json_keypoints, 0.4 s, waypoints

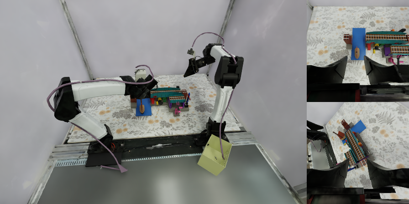R 390 -219 228, 20 85 -50, 81 -43 -40, 60. L 236 99 202, 87 3 -48, 2 -100 -2, 59. Camera -381 67 707, 73 -6 -69, -8 -100 0
{"right": {"points": [366.2, -320.4, 287.6, 357.9, -202.0, 244.1, 422.6, -236.0, 212.2]}, "left": {"points": [130.8, 94.8, 260.5, 236.7, 59.0, 201.4, 234.7, 138.4, 203.1]}}

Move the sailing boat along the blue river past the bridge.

{"done": true}
